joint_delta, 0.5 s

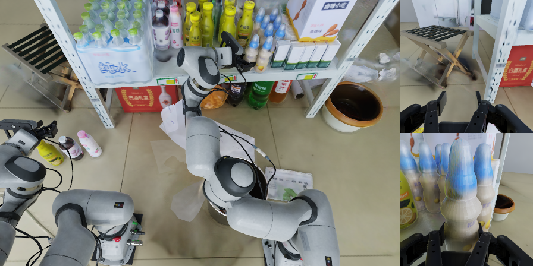R joints -91 -73 86 -85 10 113 73, 670 -146 414, 47 -80 -37, -86 -51 1, 54. L joints 2 -64 71 -169 11 170 59, 326 678 301, 89 5 -45, 6 -100 0, 55. Camera -173 11 1138, 52 3 -85, 9 -100 2

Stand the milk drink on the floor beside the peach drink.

R580507465445489480493460 L585468313486493359397511
